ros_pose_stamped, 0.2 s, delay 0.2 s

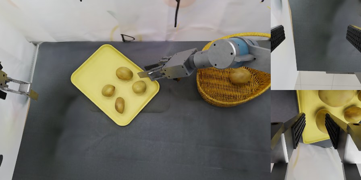R 559 54 69, 15 67 -73, -80 51 31, 31. L 407 410 186, -2 2 -100, 3 -100 -2, 91. Camera 262 -3 768, 30 12 -95, 9 -99 -9
right_pose: {position: {x: 0.5587, y: 0.0542, z: 0.0686}, orientation: {x: -0.401, y: 0.840, z: 0.290, w: 0.225}}
right_gripper: {position: 0.0314}
left_pose: {position: {x: 0.4071, y: 0.4100, z: 0.1864}, orientation: {x: -1.000, y: -0.013, z: 0.009, w: 0.008}}
left_gripper: {position: 0.0914}

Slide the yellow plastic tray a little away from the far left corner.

right_pose: {position: {x: 0.5784, y: 0.0373, z: 0.0659}, orientation: {x: -0.361, y: 0.857, z: 0.279, w: 0.238}}
right_gripper: {position: 0.0319}
left_pose: {position: {x: 0.4070, y: 0.4101, z: 0.1862}, orientation: {x: -1.000, y: -0.013, z: 0.009, w: 0.008}}
